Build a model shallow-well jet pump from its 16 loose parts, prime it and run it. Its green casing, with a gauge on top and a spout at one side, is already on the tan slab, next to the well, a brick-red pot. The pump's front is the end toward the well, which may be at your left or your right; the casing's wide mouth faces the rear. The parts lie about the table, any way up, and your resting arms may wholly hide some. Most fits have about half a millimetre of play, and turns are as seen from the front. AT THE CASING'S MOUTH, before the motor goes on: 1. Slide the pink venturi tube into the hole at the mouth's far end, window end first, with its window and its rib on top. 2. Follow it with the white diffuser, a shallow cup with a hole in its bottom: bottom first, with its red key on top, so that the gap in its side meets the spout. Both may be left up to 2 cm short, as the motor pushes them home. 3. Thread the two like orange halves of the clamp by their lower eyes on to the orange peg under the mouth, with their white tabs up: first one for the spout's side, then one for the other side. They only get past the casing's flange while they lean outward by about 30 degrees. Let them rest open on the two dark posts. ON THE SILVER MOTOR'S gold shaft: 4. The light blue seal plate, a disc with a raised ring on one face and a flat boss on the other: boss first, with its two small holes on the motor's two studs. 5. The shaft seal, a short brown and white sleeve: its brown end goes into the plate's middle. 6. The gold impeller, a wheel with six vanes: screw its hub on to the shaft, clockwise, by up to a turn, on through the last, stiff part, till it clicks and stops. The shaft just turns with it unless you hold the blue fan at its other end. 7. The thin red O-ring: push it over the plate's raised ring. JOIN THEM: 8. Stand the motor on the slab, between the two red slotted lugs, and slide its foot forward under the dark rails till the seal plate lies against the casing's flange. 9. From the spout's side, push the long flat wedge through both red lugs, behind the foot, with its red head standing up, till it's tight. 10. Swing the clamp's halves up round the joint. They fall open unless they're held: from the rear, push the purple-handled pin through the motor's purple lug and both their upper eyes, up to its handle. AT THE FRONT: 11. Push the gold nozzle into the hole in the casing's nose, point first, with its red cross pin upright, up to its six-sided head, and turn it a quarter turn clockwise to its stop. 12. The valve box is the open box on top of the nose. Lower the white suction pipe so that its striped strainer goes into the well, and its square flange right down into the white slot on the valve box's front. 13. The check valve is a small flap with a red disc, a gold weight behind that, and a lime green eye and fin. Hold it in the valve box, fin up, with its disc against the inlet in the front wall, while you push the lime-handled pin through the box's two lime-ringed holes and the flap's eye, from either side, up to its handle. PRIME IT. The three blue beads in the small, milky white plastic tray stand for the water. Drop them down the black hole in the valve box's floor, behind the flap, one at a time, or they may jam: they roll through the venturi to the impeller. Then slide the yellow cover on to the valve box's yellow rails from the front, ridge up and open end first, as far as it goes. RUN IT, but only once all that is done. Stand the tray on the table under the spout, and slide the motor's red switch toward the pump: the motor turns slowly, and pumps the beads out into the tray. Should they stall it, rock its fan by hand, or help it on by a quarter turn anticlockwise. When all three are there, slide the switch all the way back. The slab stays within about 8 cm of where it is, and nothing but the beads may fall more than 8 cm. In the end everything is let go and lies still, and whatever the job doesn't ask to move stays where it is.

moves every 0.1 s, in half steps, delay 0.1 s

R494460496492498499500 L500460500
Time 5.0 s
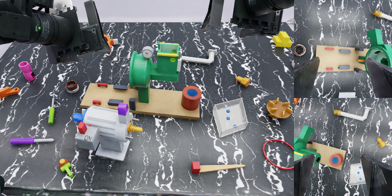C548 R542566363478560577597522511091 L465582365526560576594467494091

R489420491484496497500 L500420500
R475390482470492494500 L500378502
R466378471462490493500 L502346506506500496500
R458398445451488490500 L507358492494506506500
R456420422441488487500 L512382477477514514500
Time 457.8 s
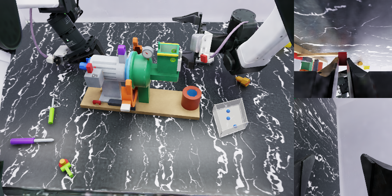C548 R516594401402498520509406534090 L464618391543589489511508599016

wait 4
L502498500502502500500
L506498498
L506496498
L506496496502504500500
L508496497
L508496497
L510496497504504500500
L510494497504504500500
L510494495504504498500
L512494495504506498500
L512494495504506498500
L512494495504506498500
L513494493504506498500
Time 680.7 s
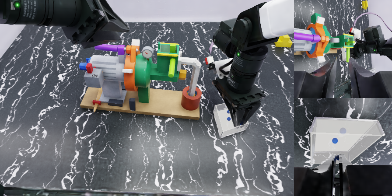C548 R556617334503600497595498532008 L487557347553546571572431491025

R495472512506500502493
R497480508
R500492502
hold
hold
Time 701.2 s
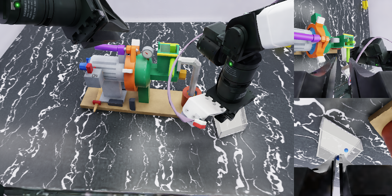C548 R551613338500600502440499580008 L487557347553546571572431491025

hold
R500504500
R500504500
R500504500
R500504500
R500504500
R500504500
R500504500
R494478504507510513493
R490450505516518523493
R477424508523526536493
R465402513529526544493
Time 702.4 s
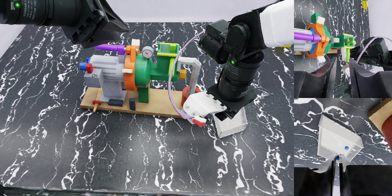C548 R551609338495600507446492583008 L487557347553546571572431491025

R453400512526526548493
R447404514520526550493
R436402519514526553493
R430396523512526555493
R422390526509524559493
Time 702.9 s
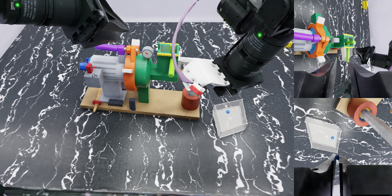C548 R544594341475595521463471588008 L487557347553546571572431491025

R416390523505522561493
R412390523501520562493
R406388527497520562493
R401390528491518561493
R397398530485516561493
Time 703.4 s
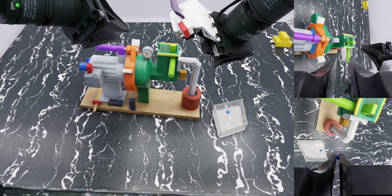C548 R530573347449581529490461592008 L487557347553546571572431491025

R397418530475512558493
R398428526472510556493
R404444523466508553493
R410456519462508549493
R433468511473504538493
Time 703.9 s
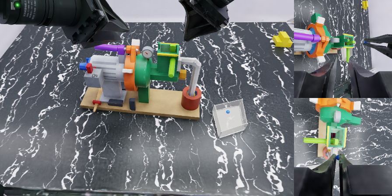C548 R515563352432570522509478597008 L487557347553546571572431491025

R449488508474504530493
R461502505474502524493
R465506507474502522493
R469502510483500517493
R475498506493498515493
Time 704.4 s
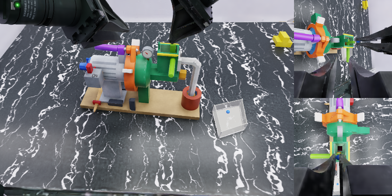C548 R510567353427567512516500599008 L487557347553546571572431491025

R478492504503496514493
R480492504507496515493
R482500503507496513493
R484508499505494510493
R486510497505494508493
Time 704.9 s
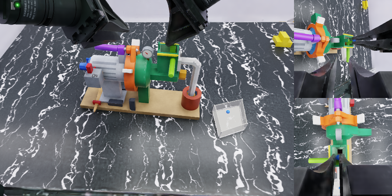C548 R509569354426566512517501598008 L487557347553546571572431491025

R486502497505494508493
R486500497505494508493
R486496495505494508493
R488496495505494508493
R489496493503494508493
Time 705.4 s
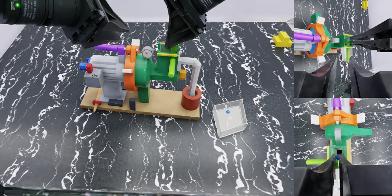C548 R509570354426566513517500598008 L487557347553546571572431491025

R489494493503494508493
R491494493504494506493
R492492493504496506493
R496490496
R498490496
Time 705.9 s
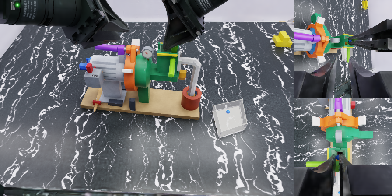C548 R507571354423563512515501599008 L487557347553546571572431491025

R498490498
R498494500
hold
hold
hold
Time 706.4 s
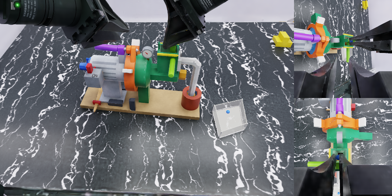C548 R507569354423562512515500599008 L487557347553546571572431491025

R500500500500500498514
R500500500500500498512
R500500500500500498510
hold
hold
hold
